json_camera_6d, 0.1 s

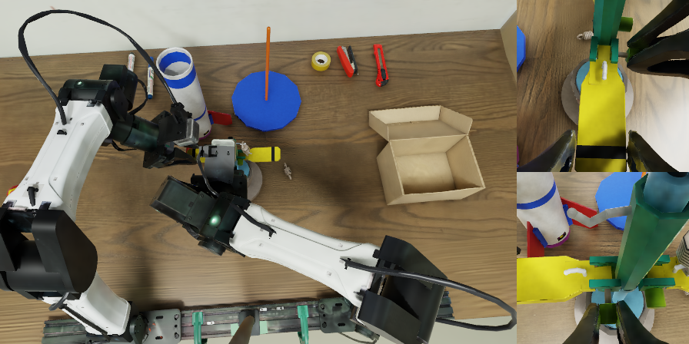R -67 -8 698, 3 -51 86, 100 1 -2, 10. L -137 -39 705, 71 28 65, 1 92 -40, 29. Camera 835, 0 -34 -94
{"right": {"position": [-0.067, -0.008, 0.698], "rotation": [0.000, -0.860, -0.511, 1.000, 0.014, -0.023], "gripper": 0.010}, "left": {"position": [-0.137, -0.039, 0.705], "rotation": [0.705, -0.291, -0.647, 0.010, 0.916, -0.402], "gripper": 0.029}}

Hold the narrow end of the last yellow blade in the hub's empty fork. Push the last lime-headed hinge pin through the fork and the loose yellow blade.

{"right": {"position": [-0.062, -0.023, 0.698], "rotation": [0.008, -0.841, -0.541, 0.998, 0.041, -0.048], "gripper": 0.007}, "left": {"position": [-0.136, -0.032, 0.705], "rotation": [0.711, -0.287, -0.641, -0.009, 0.909, -0.417], "gripper": 0.026}}
